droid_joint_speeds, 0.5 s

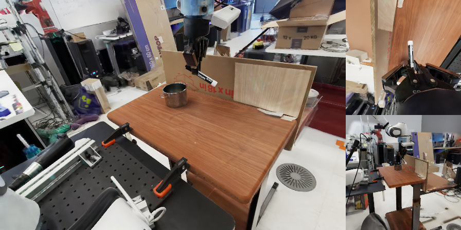R joints -21 21 23 -118 -2 140 -106, 600 34 153, 4 13 -99, -95 -30 -7, 16. Camera 162 -357 361, 52 66 -54, 72 -68 -13

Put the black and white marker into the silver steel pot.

[-0.02, 0.04, 0.13, 0.05, 0.34, -0.09, 0.02, 1.00]
